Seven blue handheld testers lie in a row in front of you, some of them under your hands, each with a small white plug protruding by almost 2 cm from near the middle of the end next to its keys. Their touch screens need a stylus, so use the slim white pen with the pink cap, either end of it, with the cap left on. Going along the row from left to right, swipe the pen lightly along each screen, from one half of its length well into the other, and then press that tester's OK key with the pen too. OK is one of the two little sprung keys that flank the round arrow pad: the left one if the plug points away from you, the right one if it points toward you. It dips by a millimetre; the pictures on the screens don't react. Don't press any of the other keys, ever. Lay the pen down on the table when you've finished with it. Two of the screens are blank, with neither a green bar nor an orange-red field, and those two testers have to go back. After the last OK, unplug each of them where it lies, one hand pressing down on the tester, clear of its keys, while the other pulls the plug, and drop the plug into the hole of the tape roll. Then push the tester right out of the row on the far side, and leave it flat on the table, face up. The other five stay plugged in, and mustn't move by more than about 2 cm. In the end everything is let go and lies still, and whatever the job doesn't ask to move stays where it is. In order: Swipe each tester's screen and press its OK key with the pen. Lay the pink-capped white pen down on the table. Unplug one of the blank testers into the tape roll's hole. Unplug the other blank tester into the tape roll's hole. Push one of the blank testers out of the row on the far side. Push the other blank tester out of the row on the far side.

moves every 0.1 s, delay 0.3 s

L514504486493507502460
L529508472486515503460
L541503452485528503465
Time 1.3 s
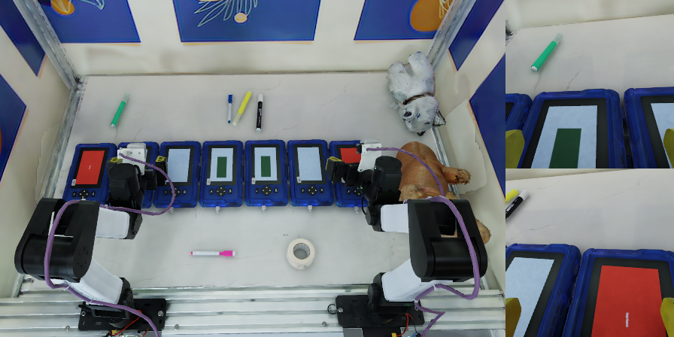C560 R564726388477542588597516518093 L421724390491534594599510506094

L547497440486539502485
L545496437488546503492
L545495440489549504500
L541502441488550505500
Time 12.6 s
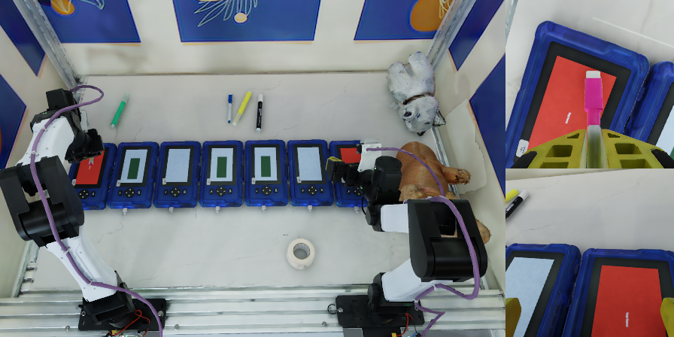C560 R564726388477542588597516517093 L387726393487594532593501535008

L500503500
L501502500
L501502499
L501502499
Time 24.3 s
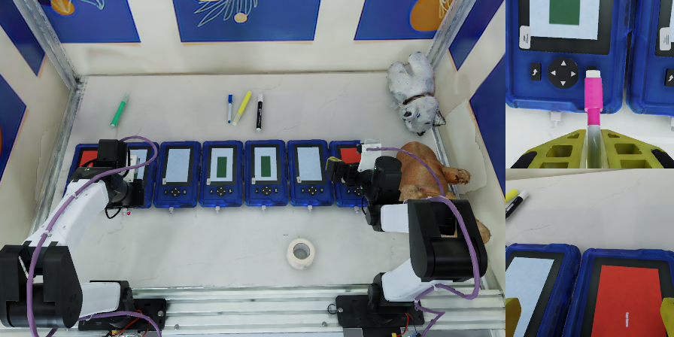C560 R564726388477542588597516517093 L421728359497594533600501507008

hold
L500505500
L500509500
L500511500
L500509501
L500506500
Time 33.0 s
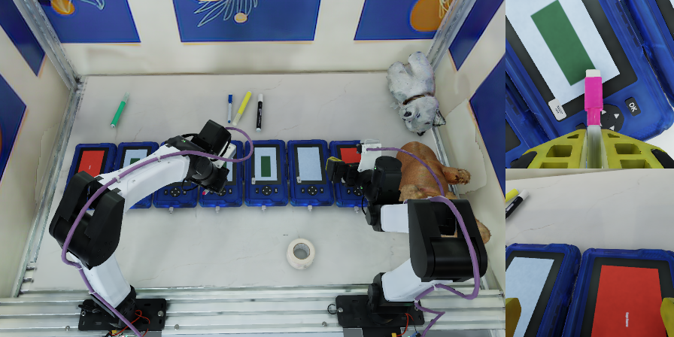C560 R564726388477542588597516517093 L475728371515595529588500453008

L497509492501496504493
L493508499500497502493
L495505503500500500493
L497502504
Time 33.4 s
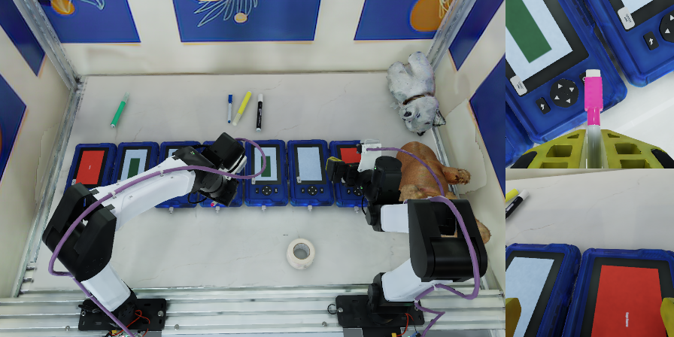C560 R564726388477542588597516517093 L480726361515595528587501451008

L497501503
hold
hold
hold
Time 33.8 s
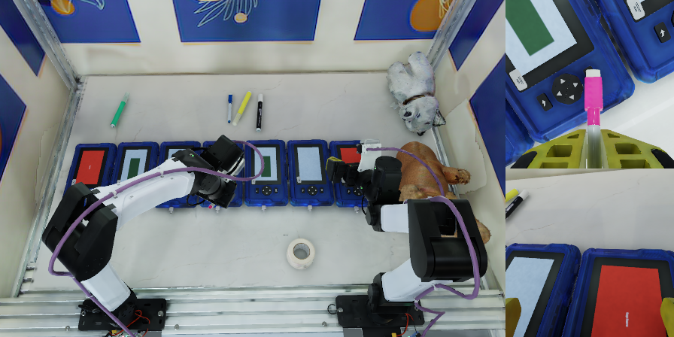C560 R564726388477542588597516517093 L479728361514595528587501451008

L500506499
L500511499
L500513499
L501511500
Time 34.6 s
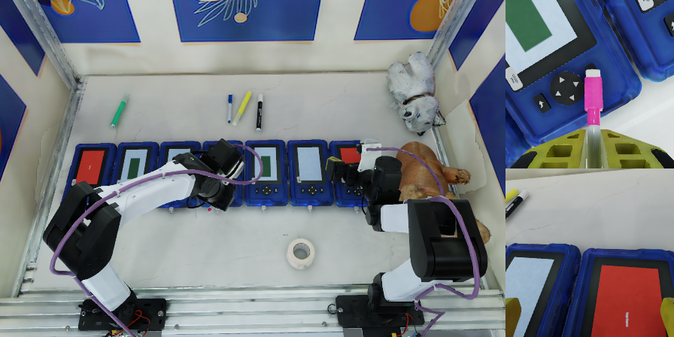C560 R564726388477542588597516517093 L478731361514595528587501451008

L500491500500500500493
L503474503502500498493
L512470489504510494493
L522467474506521490493
L519469466510531486493
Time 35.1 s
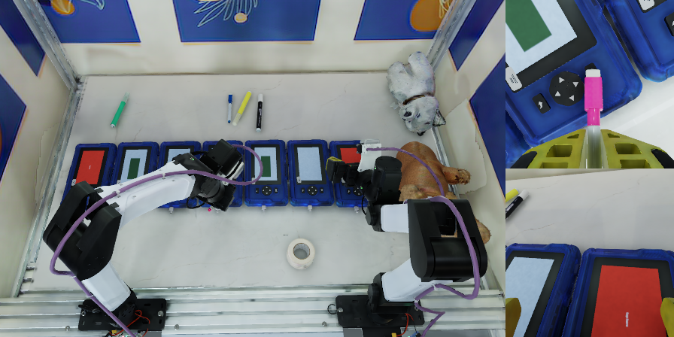C560 R564726388477542588597516517093 L478731361514595528587501451008

L515475465513536482493
L512481469514539481493
L515482472516542479493
L517483475517543478493
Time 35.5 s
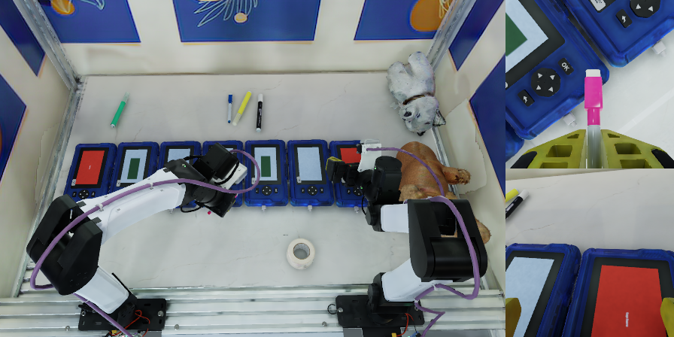C560 R564726388477542588597516517093 L481725354527592528577497436008

L518483475518544477493
L519484478520543477493
L519485481522542476493
L515502484519535479493
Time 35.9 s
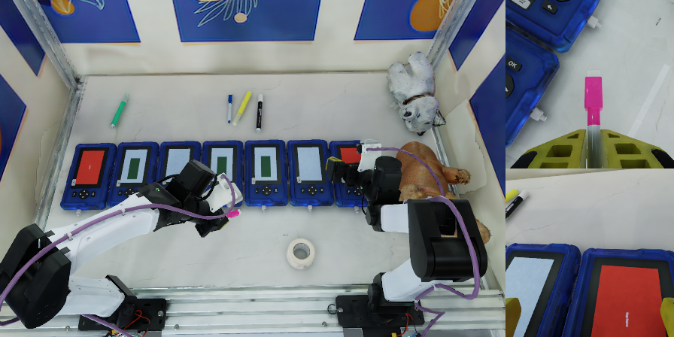C560 R564726388477542588597516517093 L481725343551583521547493412008

L511518485514529483493
R500505497497500500500 L509528487508518490493
R500511495495500500500 L508533490503510496493
R495504487493499499460 L507525493502505497493
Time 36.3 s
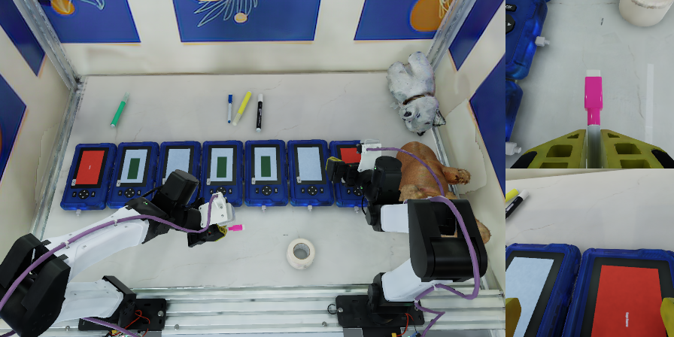C560 R564726388477542588597516517093 L483729336569571509514500401008

R489495481493499499460 L506518496501503497493
R465487465495484495465 L507510498502503497493
R442485451498470492486 L508505500502503497493
R433492442498461490492 L505504498501502499535
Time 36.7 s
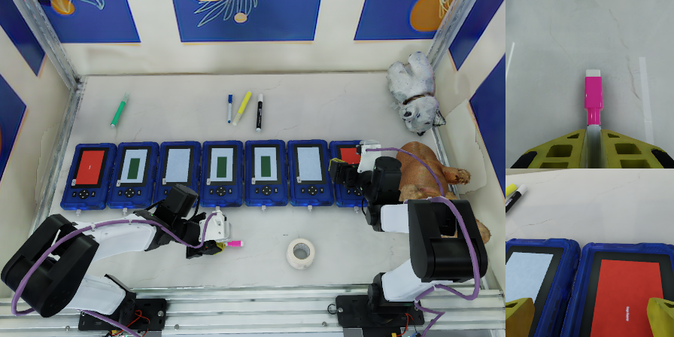C560 R563727387477545586597516517065 L481742332570571503505499400008

R430500437496456489500 L503504496500502500535
R436503439496455488500 L498507490496501502525
R440502440497454488500 L494510485493501505500
R444504445496455488500 L494495488492498505500
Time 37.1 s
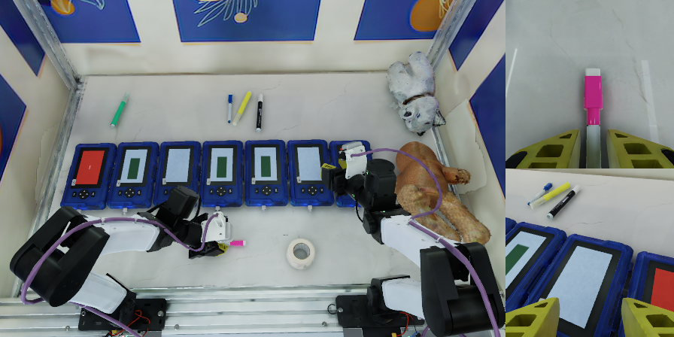C560 R547717376458543580590509542041 L483743333573569503504501400029

R447503449497456488500 L494480491492495506500
R445500450498456490500 L488467495492487508500
R444501449498456491500 L486457503494480508500
R438502447498457493500 L473456513494469508500
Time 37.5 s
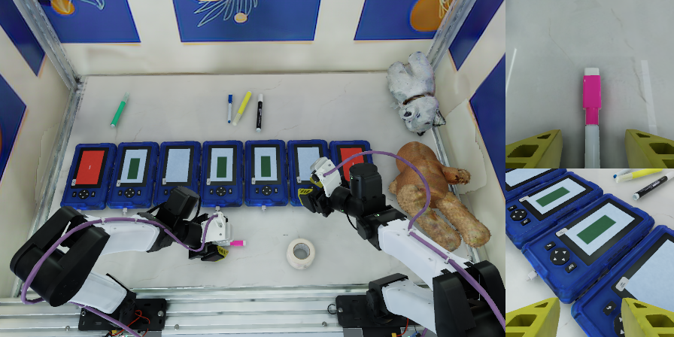C560 R529718361434551555565501576041 L482743332572570502504499400041

R433500447499458495500 L460460519493461509500
R433505453501468497500 L452469521492456510500
R436509461502478499500 L450474523492453510500
R461527467499488497500 L446483519491451512500
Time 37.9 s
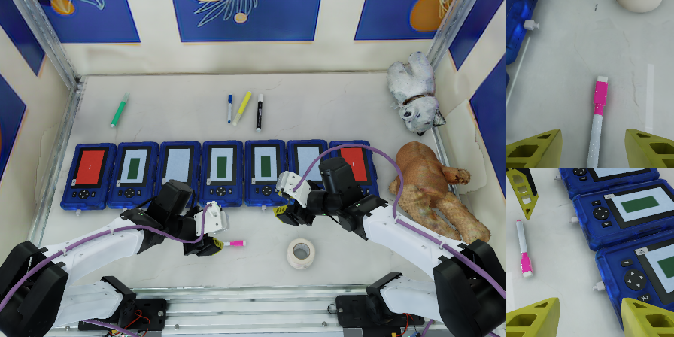C560 R510717348422558524527496596041 L478730335568572514522499402041

R480539477497496495500 L441487518490449513500
R494534491498501496500 L443474526494450511500
R501531494498502497500 L448460535499452508500
R500520497499503499500 L454469531500462506500
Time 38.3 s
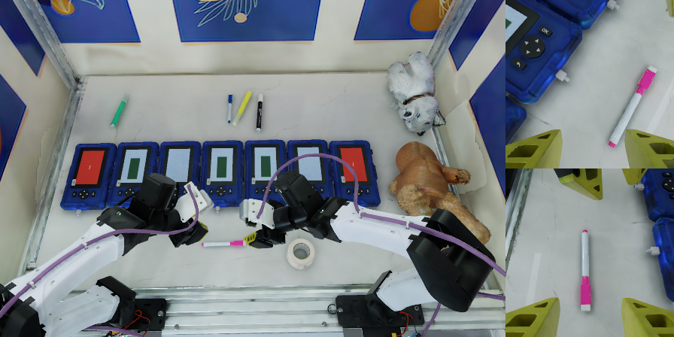C560 R493724333421562501499498600041 L465723342551579535560498420041

R498513498 L456489522497470506500
R498508498 L465511508493481505500
R499506497 L477516503493491503500
R500506497 L489509500496496501500
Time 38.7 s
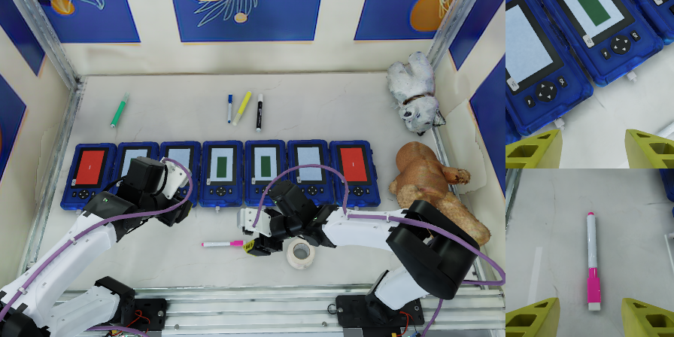C560 R493732332424565501500499600041 L452715353528582551587501451041

R500507496 L494505499
R501507495497501498500 L499501498
R501508495497501498500
R502507495498500498500
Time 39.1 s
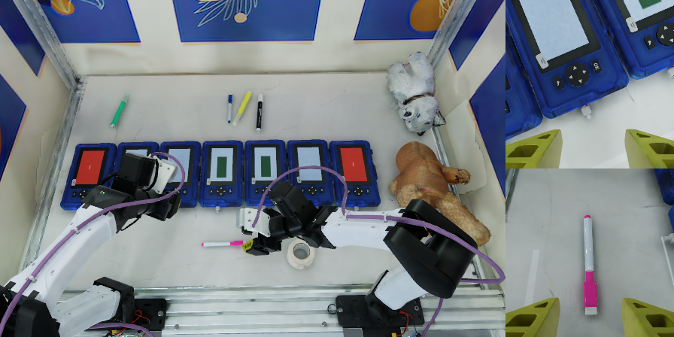C560 R492732333423563502501498600041 L444719355519585548592501462042

R502505497
R500502499
hold
hold
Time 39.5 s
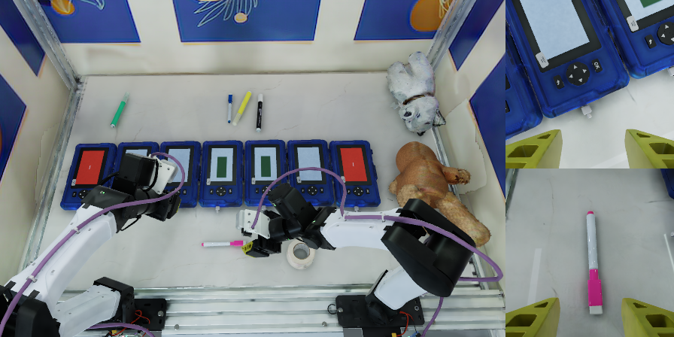C560 R492734332424565502502500600041 L444719355519586548592501462042

hold
hold
hold
R483496505501499502500
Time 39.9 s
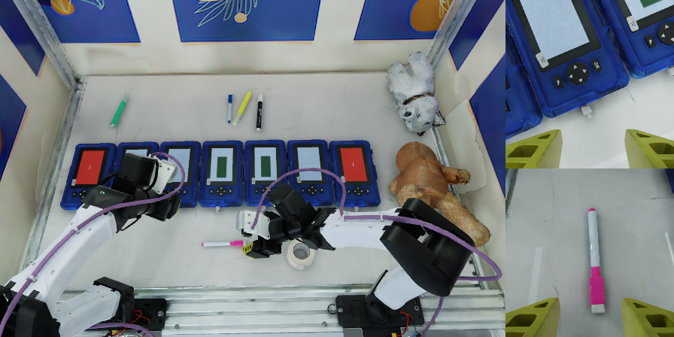C560 R493734331424565501502500600041 L444719355519586548592501462042

R466493509502497504500
R455496511502497504500
R452495513503498505500
R473502509503497505500
R493510505501496504500
R501509504501497503500
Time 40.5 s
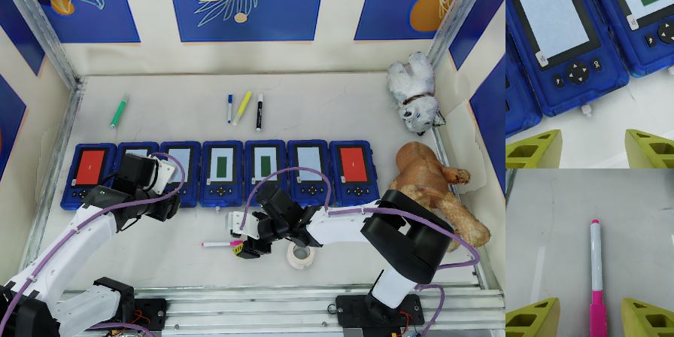C560 R485737332424565498498501600041 L444719355519586548592501462042

R501508502501497503500
R500507500501499502500
R499507498500501500500
R499504498
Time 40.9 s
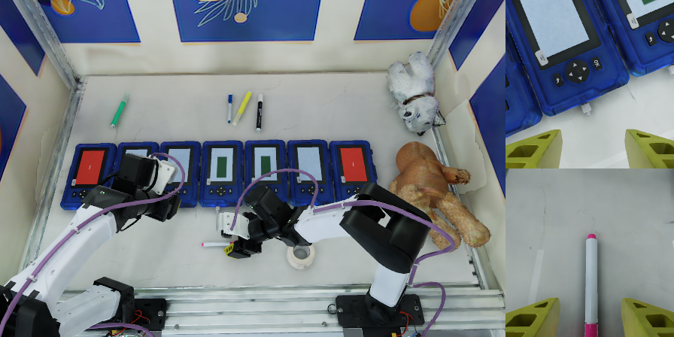C560 R480740332424565497496501600041 L444719354519586547592501462042

R500503500
R501502500
R501502500
R501502500
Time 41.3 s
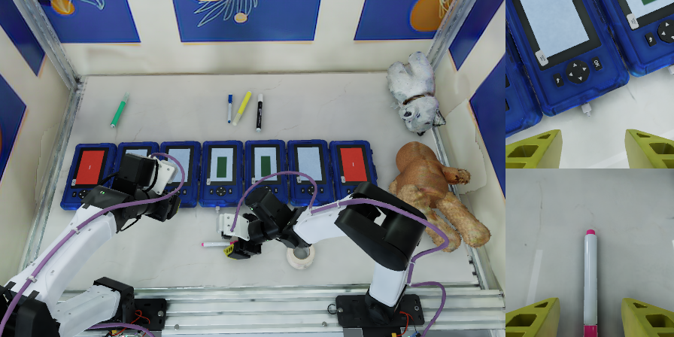C560 R480742333424564498497500600041 L444719355519586548592501462042

R501502500
R501502500
R501502500
hold
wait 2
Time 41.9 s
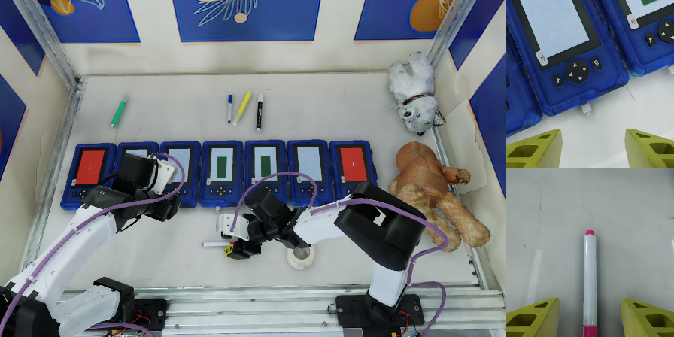C560 R480742333424565498498500600041 L444719355519586548592501462042

hold
R501503500
R501506501
R501506500500500500460
R500503501501500500460
R501502501500500500482
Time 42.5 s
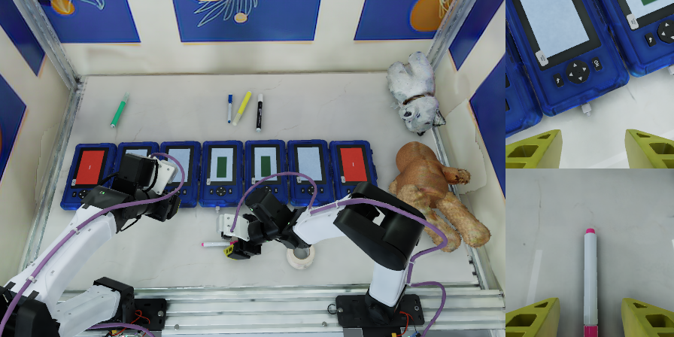C560 R480743333424565498498500600041 L444719355519586548592501462042

R501501501500500500491
R501501500500500500491
R501502500500500499491
R504505498498500497491
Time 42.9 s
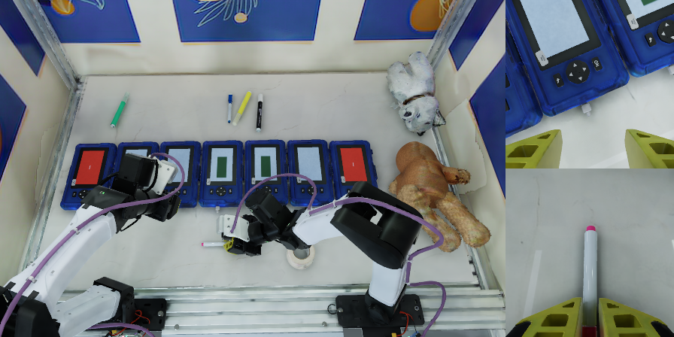C560 R480744333423564498498500600010 L444719355519586548592501462042

R508509496497500495491
R510493496496499495491
R513478497495497495491
R522463509494505491491
R527448522494513489491
R532439538495522488491
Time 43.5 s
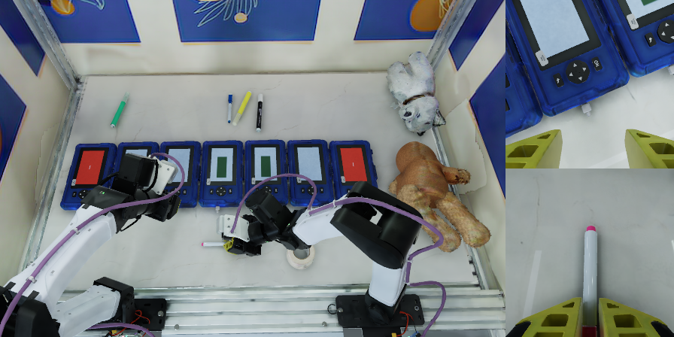C560 R481744332424565498498501600010 L444719355519586548592501462042

R538442546494530486491
R546459546490534481491
R550474543487537478491
R549483541486538476491
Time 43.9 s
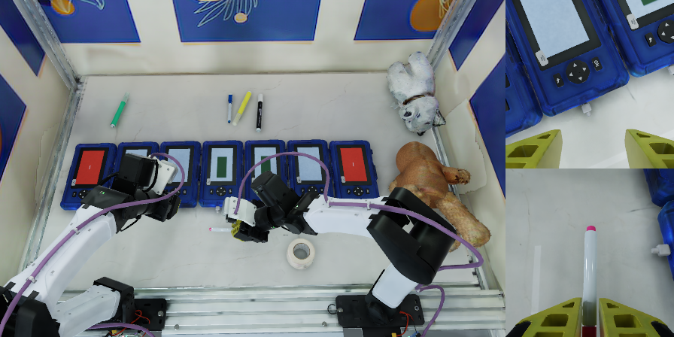C560 R487730340429571505511504599010 L444719355519586548592501462042

R548486539486538476491
R544489541486536477491
R543492542486534477491
R539491549489531481491
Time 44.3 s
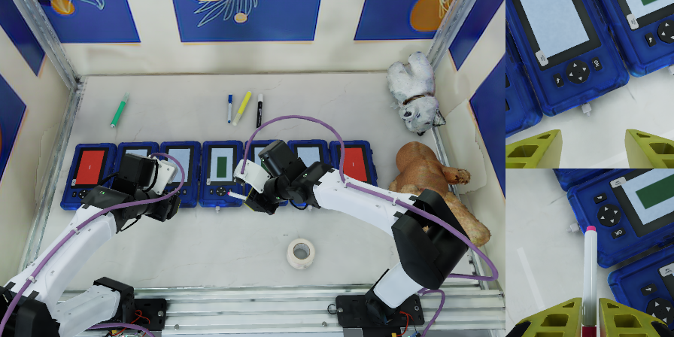C560 R497720356446582521546507589010 L444719355519586548592501462042

R535489556492529485491
R538494554495521487491
R540499551496514488491
R534506538496507494491
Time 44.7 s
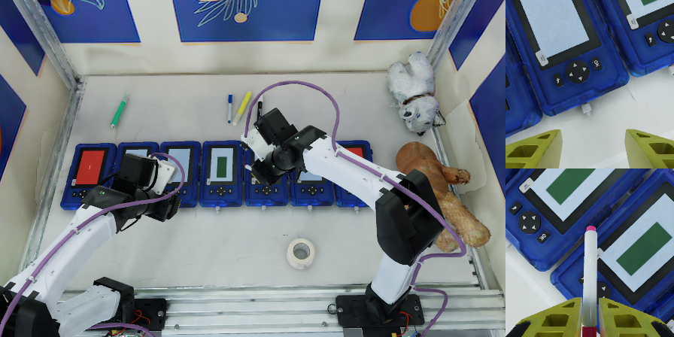C560 R505717374468591526572506569010 L444719355519586548592501462042

R523508530497501499491
R514512511497498500491
R506513500497496500491
R498508496499498499491
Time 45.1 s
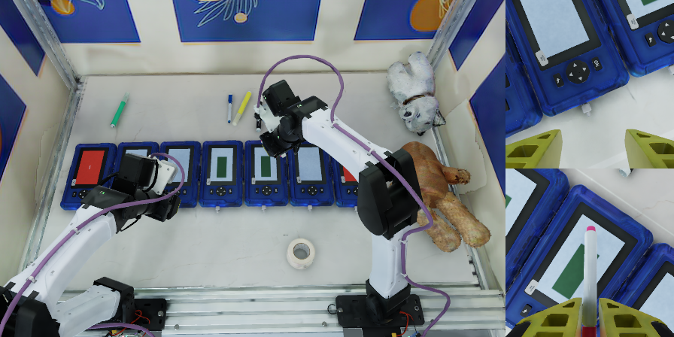C560 R514719391479594528584502555010 L444719355519586548592501462042

R496508494500500497491
R495504495
R496502496
R499501498
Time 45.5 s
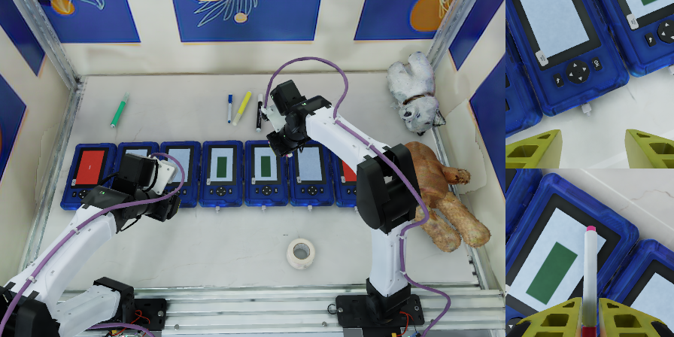C560 R517723393481595527584502554010 L444719355519586548592501462042

R502502499
R503502498
R502502498
R502502498
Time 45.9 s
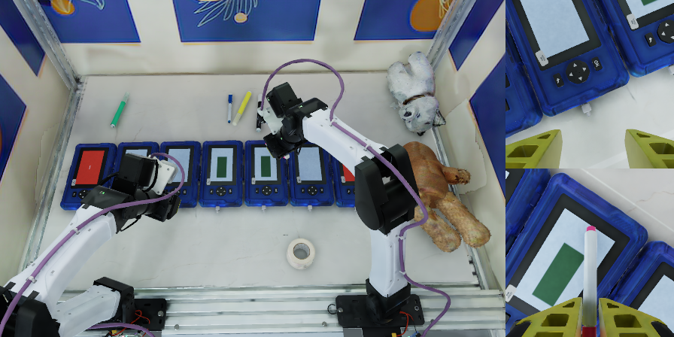C560 R516724393481594527584501555010 L444719355519586548592501462042

R501501498
R500501498
R500501498
R500501498
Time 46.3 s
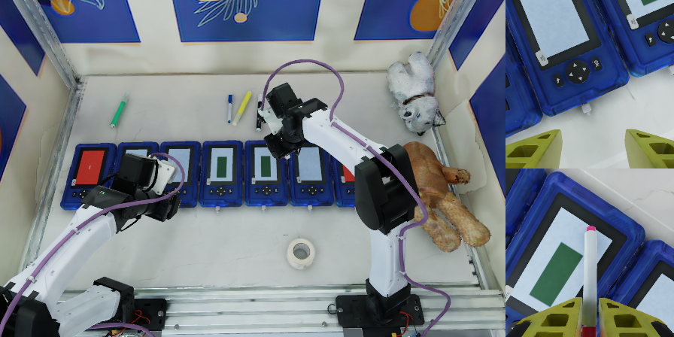C560 R516724393482595527584500554010 L444719355519586548592501462042

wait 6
R502502500499498502491
R504505500498496504491
R502508499499498502491
R498509499500500500491
R496504502
R497501505
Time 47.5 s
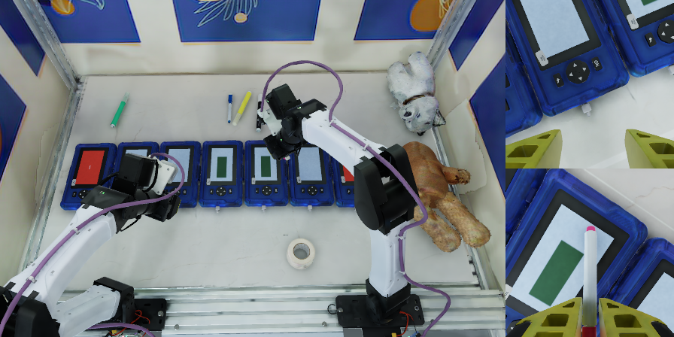C560 R516725392483595526584500554010 L444719355519586548592501462042

R497499505503500502491
R497499505503500502491
R497499505503500501491
R497497506503500501491
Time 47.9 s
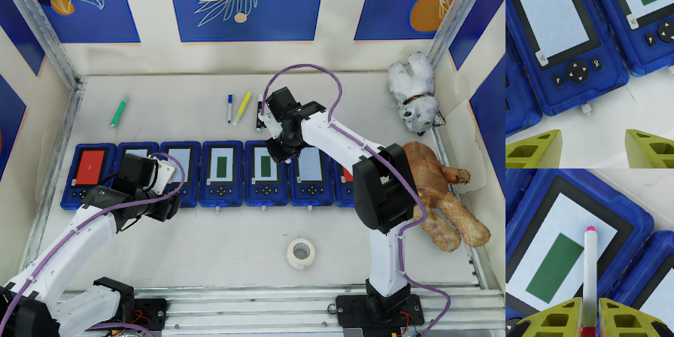C560 R517727391484596524584500554010 L444719355519586548592501462042

R497497505
R498498503
R499498502
hold
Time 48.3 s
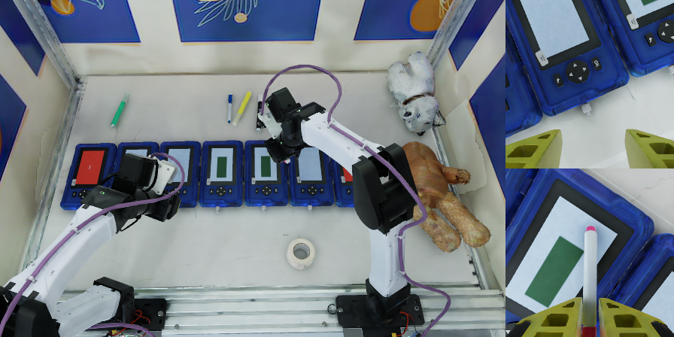C560 R516727391483595526584500554010 L444719355519586548592501462042

hold
hold
R500499499
R499500498501500501491
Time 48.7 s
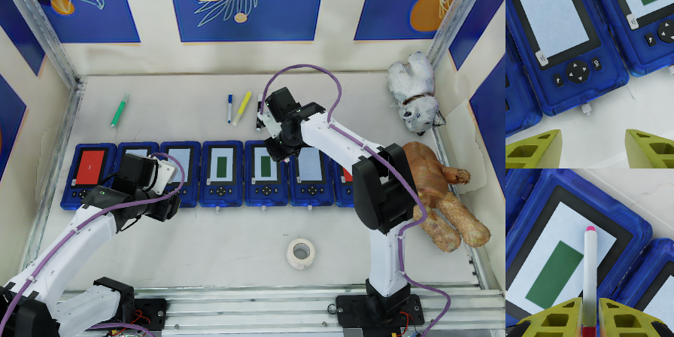C560 R516727392483595527584500554010 L444719355519586548592501462042

R501501493
R503502488500500500491
R503499480
R503494475500500501491
R503494466
R503494462
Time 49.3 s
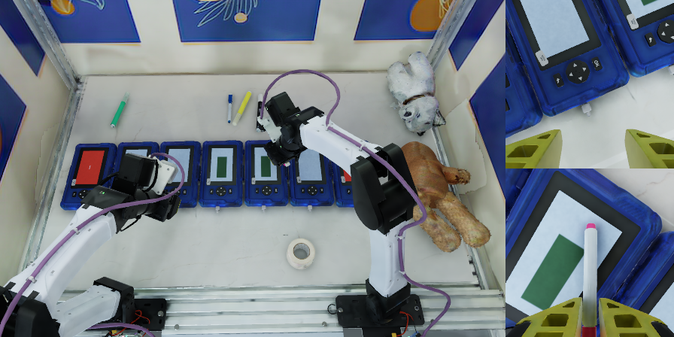C560 R516730390484595526584500554010 L444719355519586548592501462042

R504494461
R504494461
R504494463
R504495465
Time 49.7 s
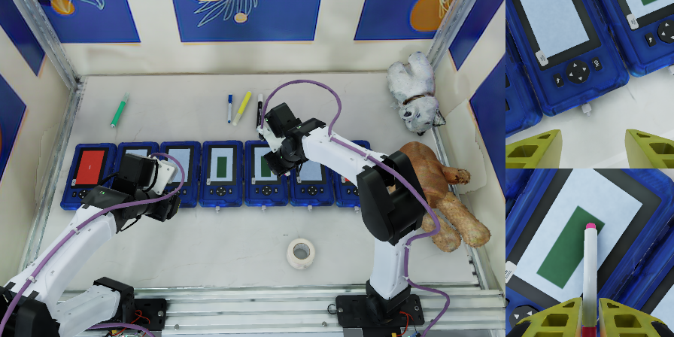C560 R516730382483595527584500554010 L444719355519586548592501462042

R504486471
R504477476
R512472472
R521471464
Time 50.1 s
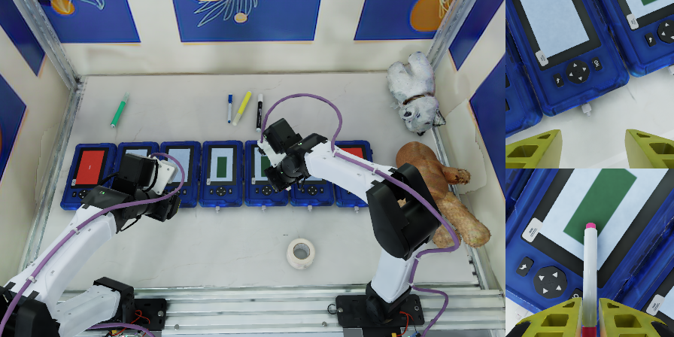C560 R516730371483595526584500555010 L444719355519586548592501462042

R523478460498498501491
R521487459496495501491
R512501474496495501491
R504510485497496501491
